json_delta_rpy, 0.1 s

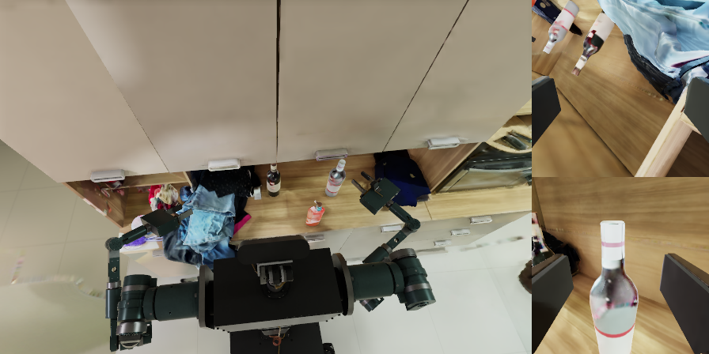R 465 -429 268, 82 57 -1, 57 -82 1, 56. L 395 336 273, 56 -74 -37, 55 66 -51, 79. Camera -135 19 1393, 50 -3 -86, -10 -99 -2

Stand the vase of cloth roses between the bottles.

{"right": {"grip": 0.70}, "left": {"position": {"x": -3.0, "y": 5.1, "z": -0.9}, "rotation": {"roll": 1.7, "pitch": -0.8, "yaw": -0.4}, "grip": 1.00}}
